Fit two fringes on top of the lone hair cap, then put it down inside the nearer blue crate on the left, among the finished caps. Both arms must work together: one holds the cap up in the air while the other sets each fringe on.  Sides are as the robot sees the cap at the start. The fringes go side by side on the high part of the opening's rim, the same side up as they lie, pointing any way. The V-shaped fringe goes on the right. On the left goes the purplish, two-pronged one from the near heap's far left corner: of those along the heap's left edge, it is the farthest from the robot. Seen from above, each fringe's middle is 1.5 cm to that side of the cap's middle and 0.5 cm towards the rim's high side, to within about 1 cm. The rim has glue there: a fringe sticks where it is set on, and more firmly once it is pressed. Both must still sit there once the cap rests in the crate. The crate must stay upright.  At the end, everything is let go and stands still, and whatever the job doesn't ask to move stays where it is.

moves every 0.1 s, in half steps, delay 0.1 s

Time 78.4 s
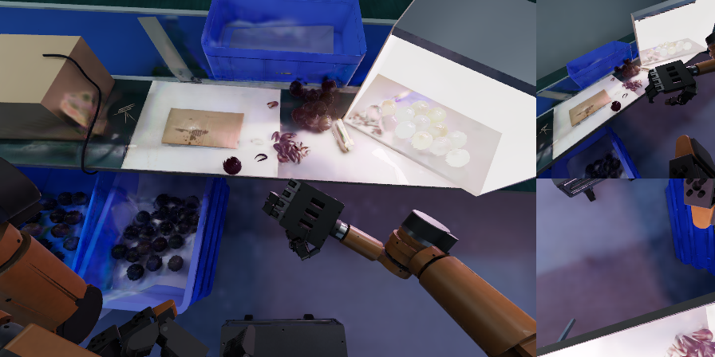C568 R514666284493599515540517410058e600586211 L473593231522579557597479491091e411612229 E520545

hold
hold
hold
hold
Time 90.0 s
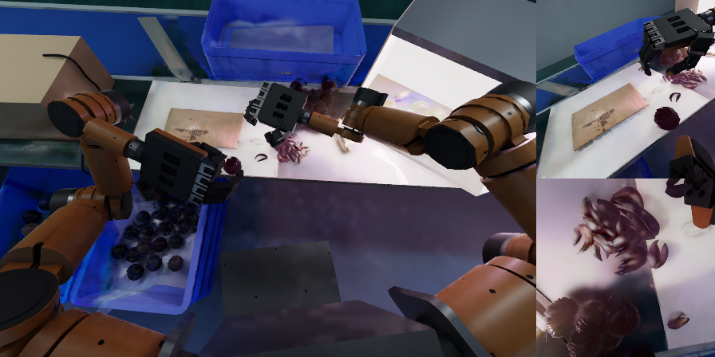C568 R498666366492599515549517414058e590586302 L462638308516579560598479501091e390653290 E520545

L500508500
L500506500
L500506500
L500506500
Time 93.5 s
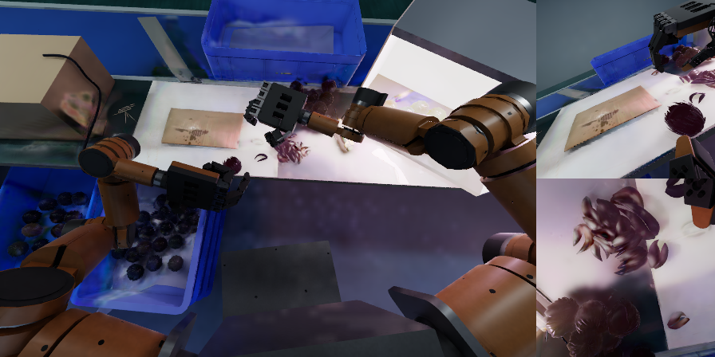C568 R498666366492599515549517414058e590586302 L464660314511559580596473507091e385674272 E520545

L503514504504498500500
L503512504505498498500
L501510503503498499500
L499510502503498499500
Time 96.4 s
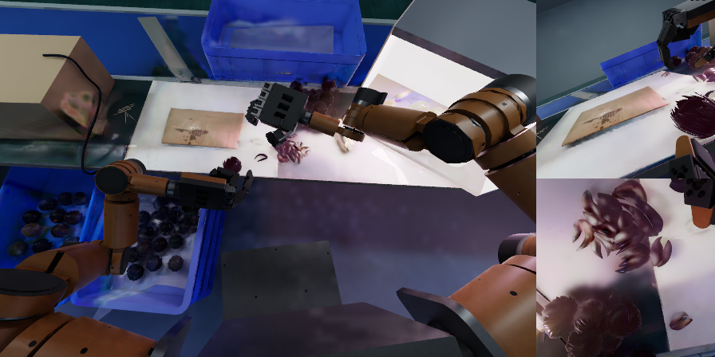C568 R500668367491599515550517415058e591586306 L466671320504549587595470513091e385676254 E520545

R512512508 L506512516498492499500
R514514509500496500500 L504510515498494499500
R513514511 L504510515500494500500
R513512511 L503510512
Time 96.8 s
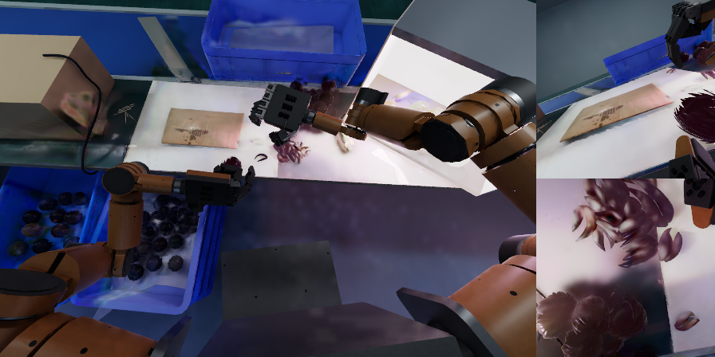C568 R502671370490598515552518416058e592590308 L467673324499550587594470518091e387677252 E520545

R512512508500498500500 L504508511500496500500
R512510508 L503508512500494500500
R510508507 L502506510
R508508506500498500500 L501506507
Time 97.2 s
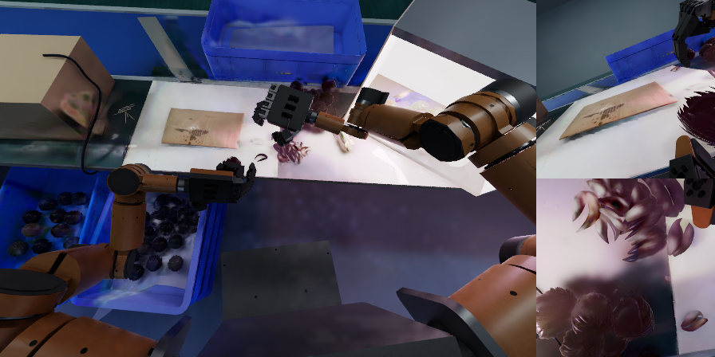C568 R505673371490598515553518417058e593592309 L467675327497550587593470521091e388677252 E520545

R508510506 L500504509
R506510505 L500504509
R505508504 L501504507
R505506504500498500500 L500502504
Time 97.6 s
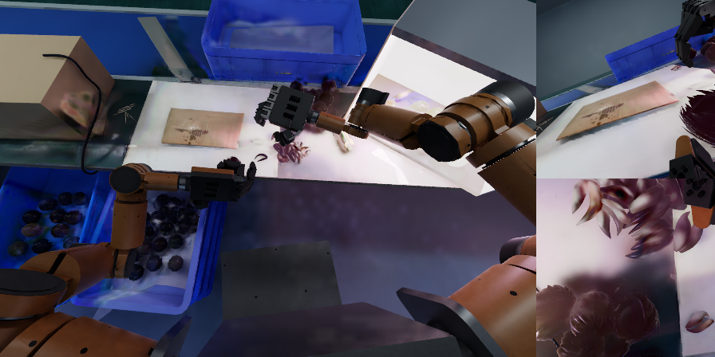C568 R506675372490598515553518417058e594594310 L467676328497550587593470521091e388677252 E520545

R505504504 L500502504
R505504504 L501502507
R504504502 L500502504
R502504501 L499502502e488498501
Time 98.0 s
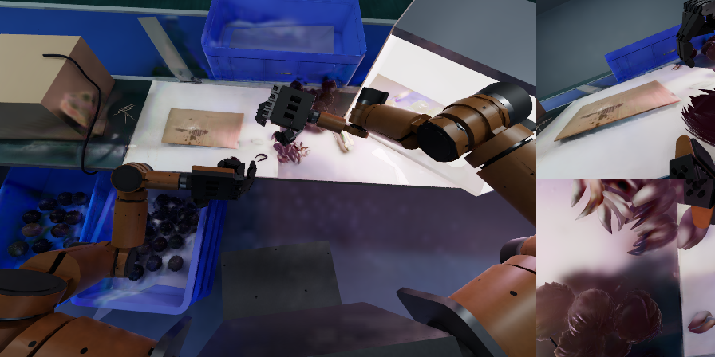C568 R507677373490598515554518418058e595596311 L467677329497550587593470521091e388677253 E520545

R500504500 L500502504e488498501
L500502504
R500502500 L500502504
R500504500 L500502504
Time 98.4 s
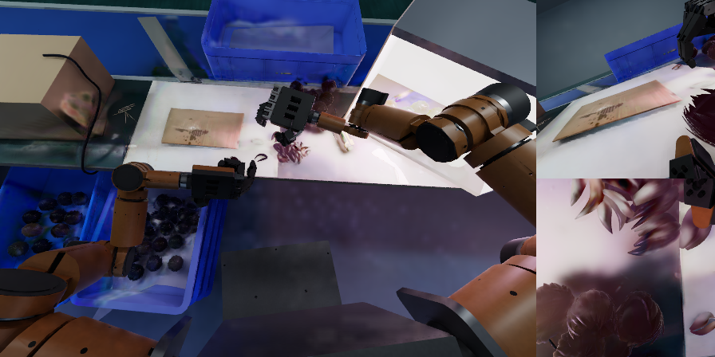C568 R507677373490598515554518418058e595596311 L467677330497550587593470521091e387676253 E520545

L500500504
R500502500 L498500504
R500504500 L498502504
R500504500 L500502504
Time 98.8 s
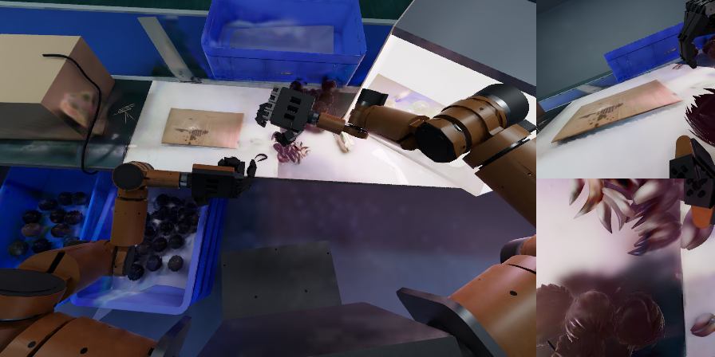C568 R507678373490598515554518418058e595597311 L467678331497550587593470521091e387676253 E520545

R500502500 L500502504
R502502501
R502504501 L501502503
L501500503
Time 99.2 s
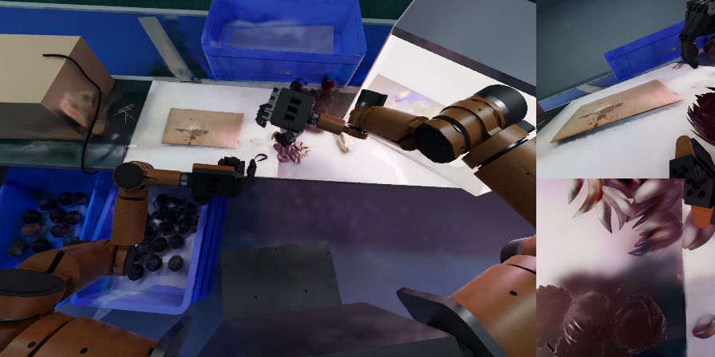C568 R507679373490598515554518418058e595597311 L467678332497550587593470521091e387676254 E520545

hold
hold
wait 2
L502500501500498500460
L502500501500498500460
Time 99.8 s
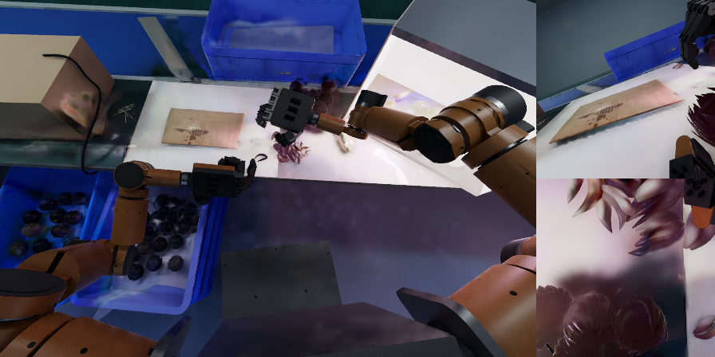C568 R507679373490598515554518418058e595598311 L467678332496550587593470522055e387676254 E520545

L502498501500500500491
L504498502500500500494
hold
hold
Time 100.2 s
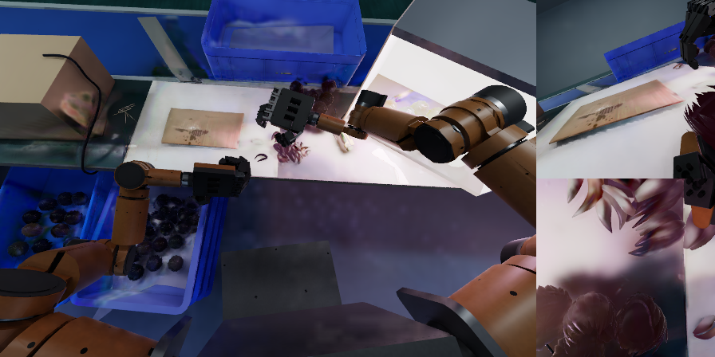C568 R507679373490598515554518418058e595598311 L468678332496550587593470521044e388676254 E520545

L500480500
L499462502
L493458505
L485460508
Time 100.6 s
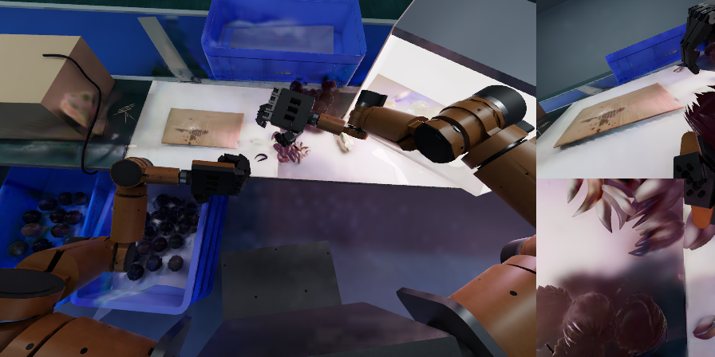C568 R507679373490598515554518418058e595598311 L467672332496550586593470522044e387674257 E520545

L486476506509514500500
L490490506518528500500
L488496507515530501500
L486496506515528501500
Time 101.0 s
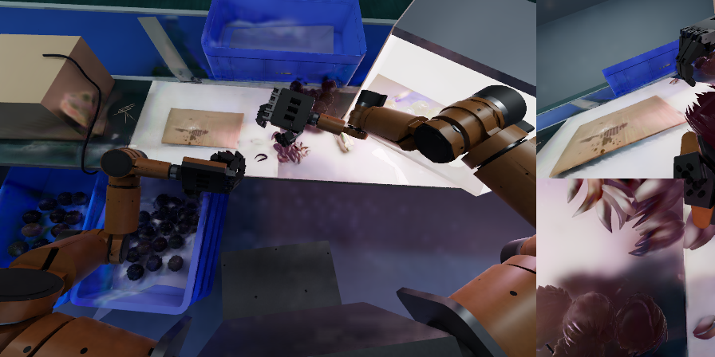C568 R507679373490598515554518418058e595598311 L464669334512541590595469501044e383670263 E520545

L481494507516528499500
L479494507515530501500
L480494510515530501500
L480494508516528499500
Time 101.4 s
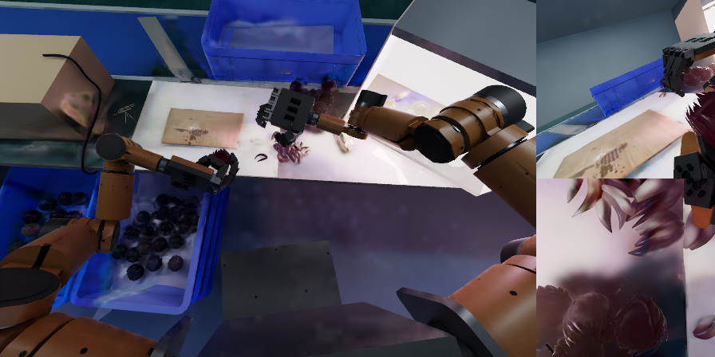C568 R507679373490598515554518418058e595598311 L460667335537527589591470471044e378664271 E520545

L488498506509514500500
L490498506506514501500
L486496506511522501500
L486496506511516501500
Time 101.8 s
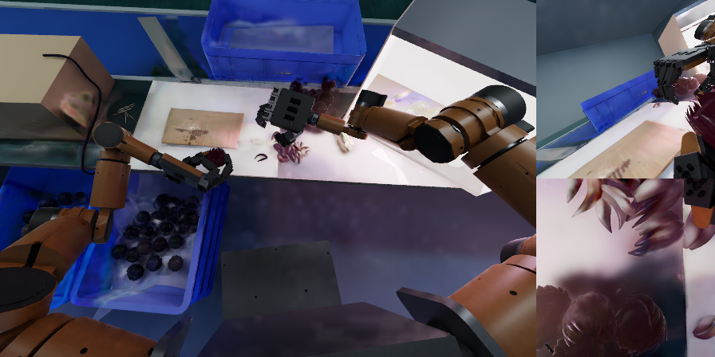C568 R507679373490598515554518418058e595598311 L457666336549520585586473457044e376658277 E520545

L488496506509516500500
L489498504508516502500
L490496506508514502500e482464523
L491498505507514499500e481462520
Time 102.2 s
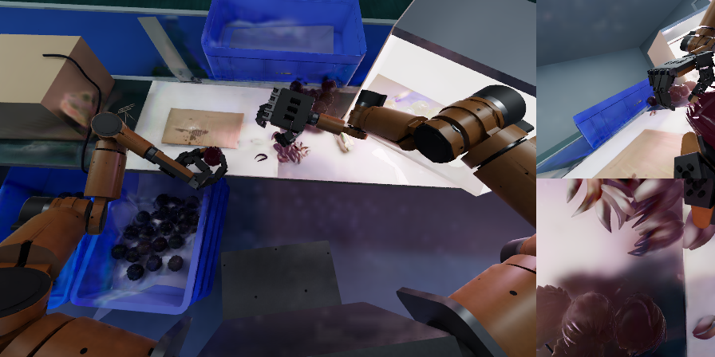C568 R507679373490598515554518418058e595598311 L454666337558514580581476446044e375652282 E520545

L491500505506512501500
L494498504505510503500
L494498504506510501500
L494498504506510501500
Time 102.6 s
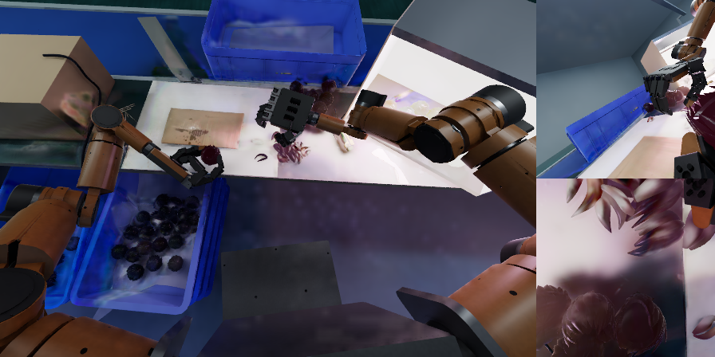C568 R507679373490598515554518418058e595598311 L453665338565510575575479437044e373645285 E520545

L494498504504508502500e489470513
L496498503504506500500e486470511
L496502503502504501500
L497502501502504501500
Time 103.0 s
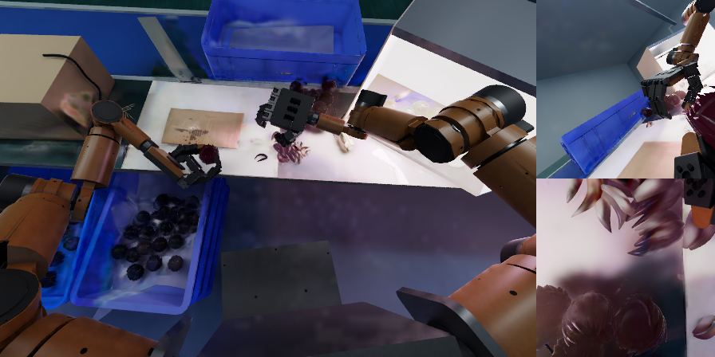C568 R507679373490598515554518418058e595598311 L451665338569508572572481433044e372640288 E520545

L497498501504506500500
L496500503504506502500
L496500503502506501500e499472511
L497498501503506499500e497470510
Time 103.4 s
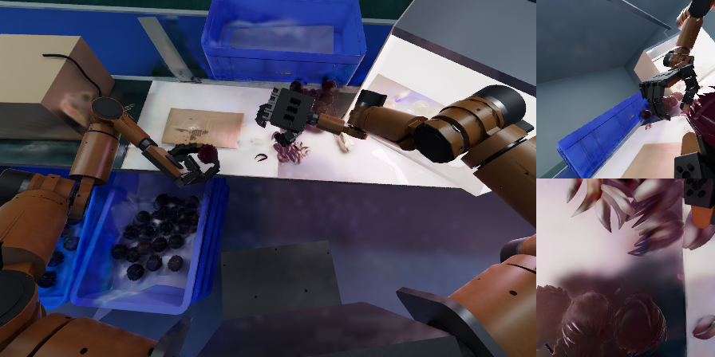C568 R507679373490598515554518418058e595598311 L451665338573506568568482429044e373636290 E520545

L496500503504506502500
L496500503504506502500
L497500501504506502500
L497500501504506500500
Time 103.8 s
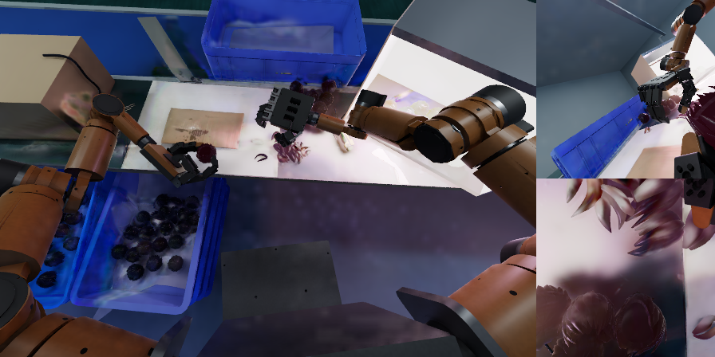C568 R507679373490598515554518418058e595598311 L450664339576505565565485425044e374632292 E520545

L496498503503506499500
hold
hold
hold
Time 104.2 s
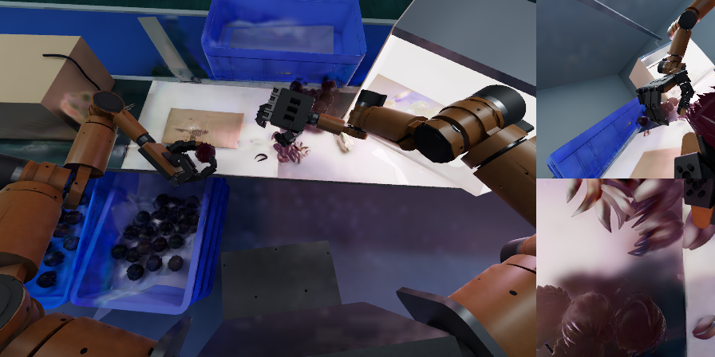C568 R507679373490598515554518418058e595598311 L449664339578503563563485423044e375629293 E520545

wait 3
R500502500
R500504500
R500504500
R500504500
R500504500
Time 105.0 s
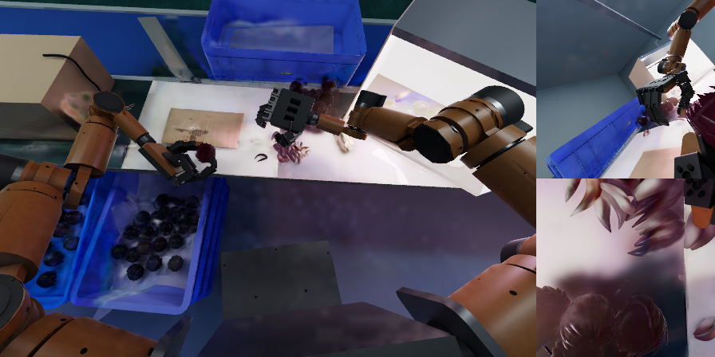C568 R507680373490598515554518418058e595599311 L449664339578503563563486423044e376629293 E520545

R500500500
R500500500
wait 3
R498502499
R497502501
R488502503500512500500
R478502505500520500500
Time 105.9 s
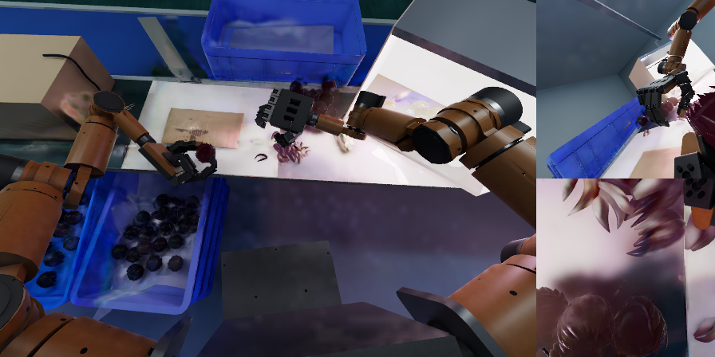C568 R505680374491598516549518415058e593598310 L449664339578503563563486423044e376629293 E520545

R473500500497524501500
R473498500500530500500
R473498496499532502500
R476500495497530501500
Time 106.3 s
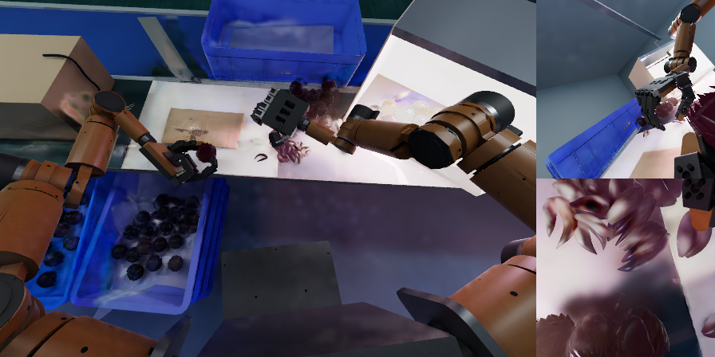C568 R501680375494598518530519406058e589597306 L450664339578503563562486423044e376629294 E520545

R486502493497516501500
R486496491499516502500
R486494498500526500500
R487498494497514501500
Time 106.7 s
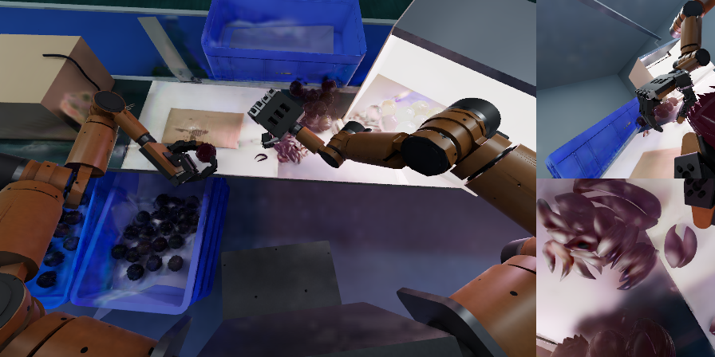C568 R498679375498598519513519403058e585596303 L450664339578503563562486423044e376629294 E520545

R493488492497498501500
R497476496500494500500e514480513
R497482496502484501500e523486522
R495492496501476503500
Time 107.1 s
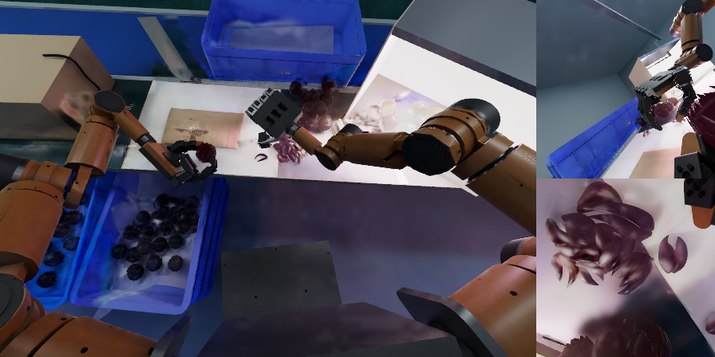C568 R496677373496598517520518404058e586595304 L449664339578503563563486423044e376629294 E520545

R500496500503480499500
R500496500503484499500
R499496497502482501500
R499496497500482500500
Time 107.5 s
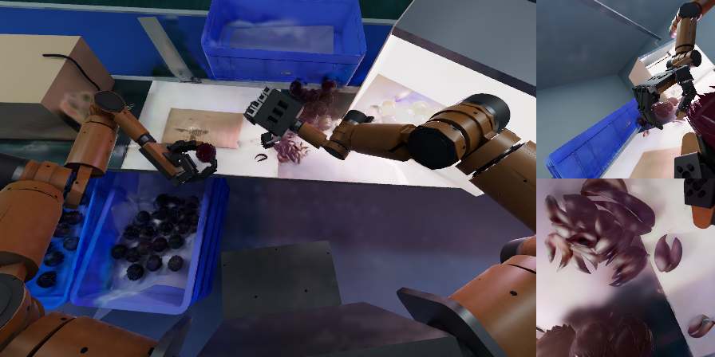C568 R496676372492598517534519408058e589595306 L449664339578503563563486423044e376629294 E520545

R500498500501486498500
R498498499503488499500
R498498499502488501500
R498498499502488501500
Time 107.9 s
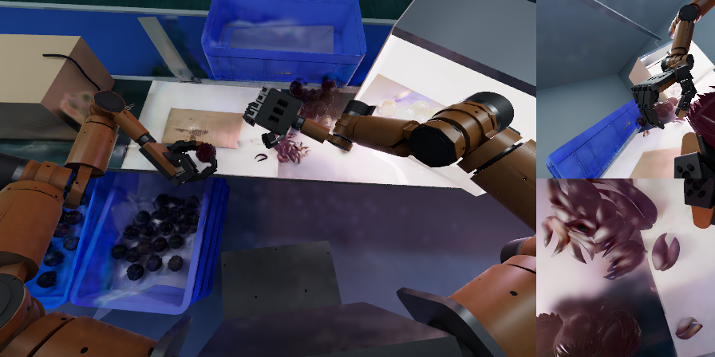C568 R495675371491598517544519412058e590596308 L449664339578503563563486423044e376629294 E520545

R499498497503488499500
R499498497501488498500
R498498499500490500500
R498498499502490501500
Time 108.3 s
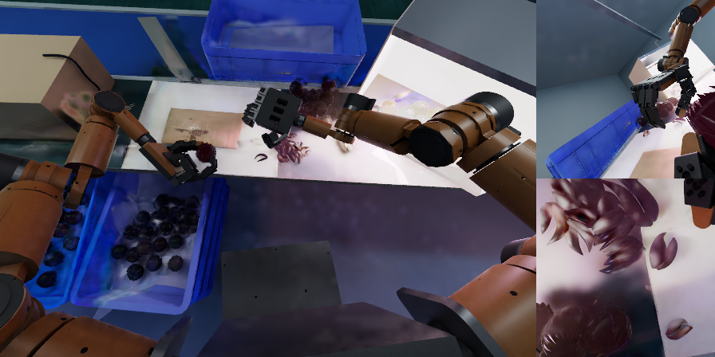C568 R495675370489598517552520417058e591598309 L449664339578503563563486423044e376629294 E520545

R498498499502488501500
R498498499500488500500
R499498497501490498500
R499498497503488499500
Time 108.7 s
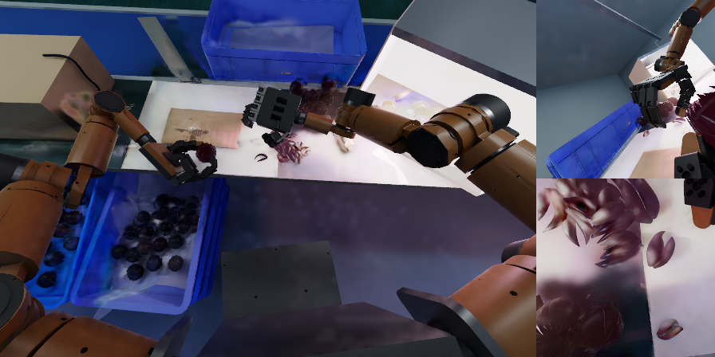C568 R494674370488598516560520423058e593601310 L449664339578503563563486423044e376629294 E520545

R498498499502490501500
hold
hold
hold
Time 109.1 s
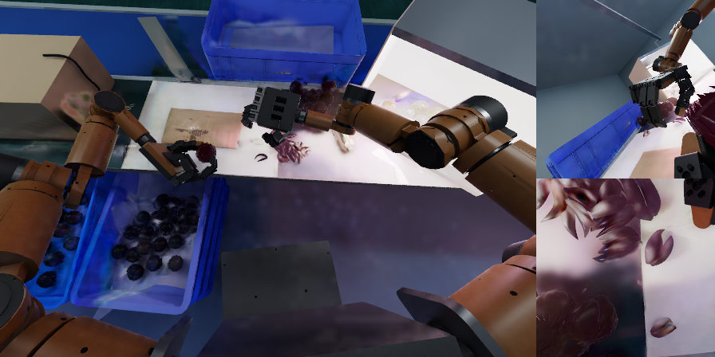C568 R494674370487598516562521424058e593602310 L449664339578503563563486423044e376629294 E520545

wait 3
R511502505498502499500
R522504510498504499500
R523502513498506499500
R521502512498506499500
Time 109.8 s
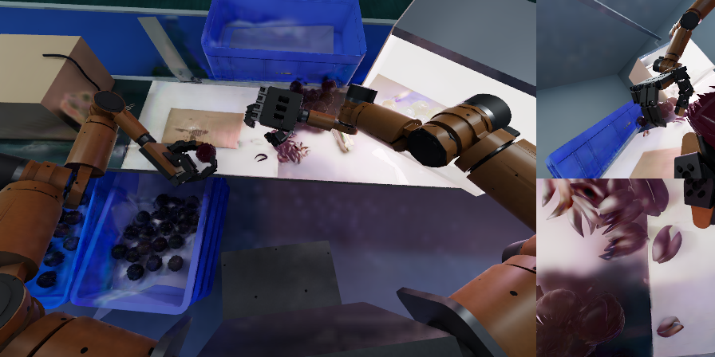C568 R498675371488598515560519422058e594601311 L449664339578503563563486423044e376629294 E520545

R520502510500506500500
R518502509
R516502508498504499500
R515502510
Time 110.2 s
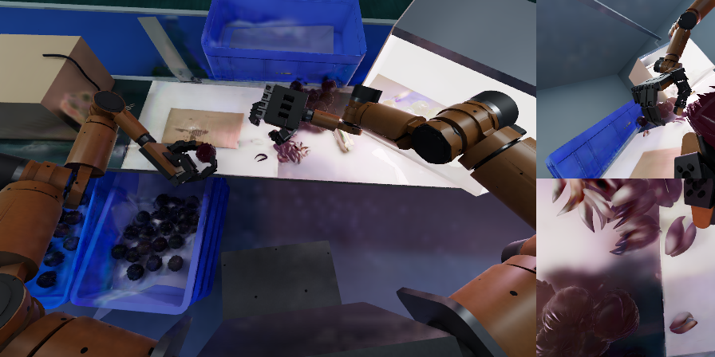C568 R502676373489598515557519420058e595599312 L449664339578503563563486423044e376629294 E520545

R514500509498504499500
R511502505
R509500504500502500500
R510500507500504500500
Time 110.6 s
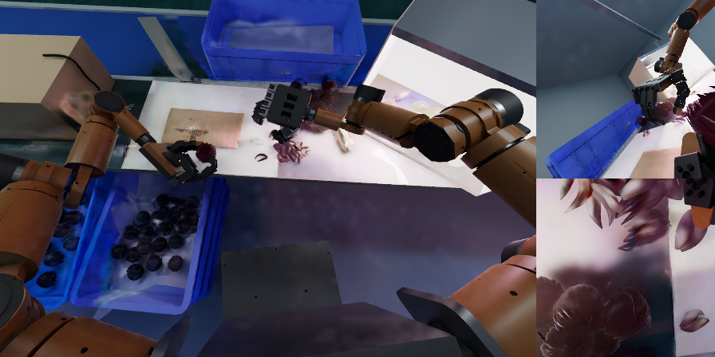C568 R504676375490598515556518419058e596598312 L449664339578503563563486423044e376629294 E520545

R510502507
R509502504498502499500
R507500503
R507500503500502500500
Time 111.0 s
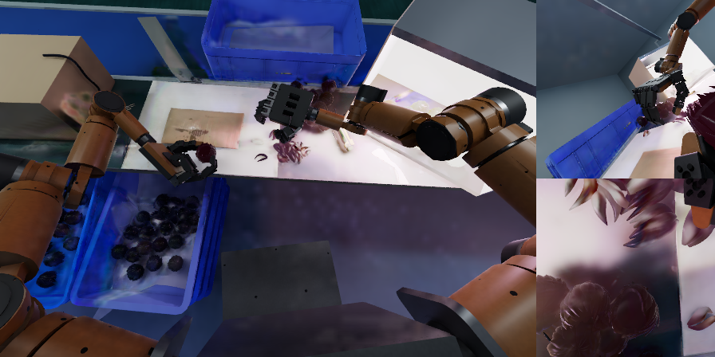C568 R507677376491599514554517418058e597598313 L449664339578503563563486423044e376629294 E520545

R507502503
R505500503500502500500
R505500503
R504500502
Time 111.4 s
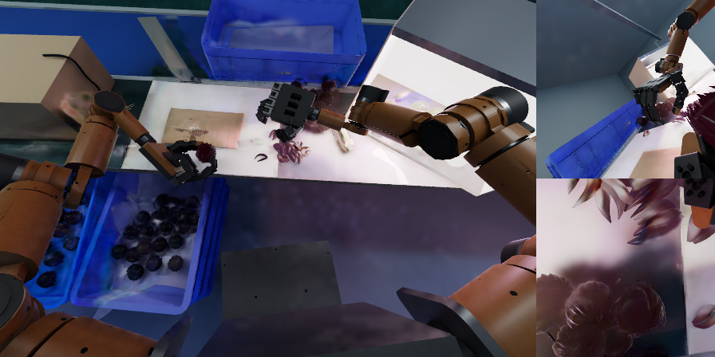C568 R508677377491598515553517417058e597597313 L449664339578503563563486423044e376629294 E520545

R504500502500502500500
R504500502
R502500501
R502502501
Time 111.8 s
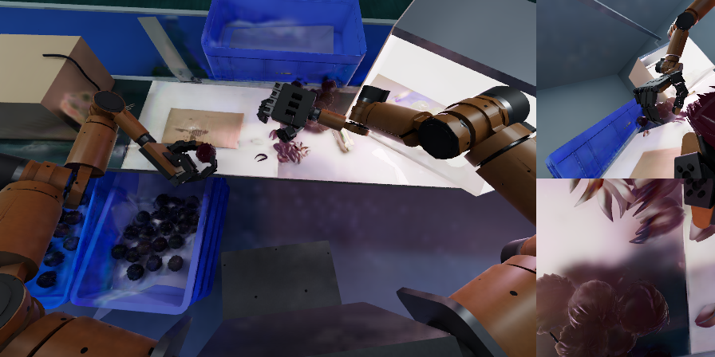C568 R508677377491598515552517416058e597597313 L449664339578503563563486423044e376629294 E520545

R500504500
R499504502
R502504501
R502504501
R502504501
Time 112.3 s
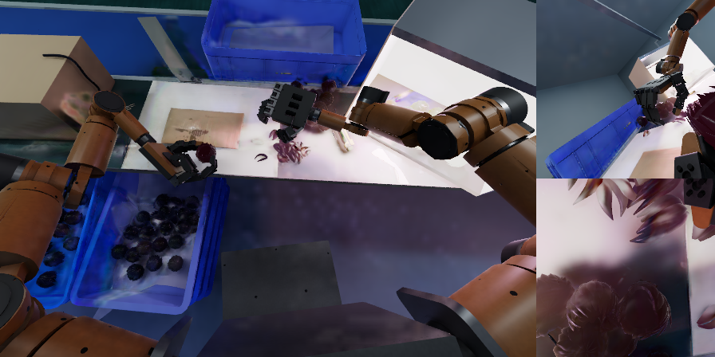C568 R509678377491598515552517416058e598598313 L449664339578503563563486423044e376629294 E520545

R502504501
R500504500
hold
hold
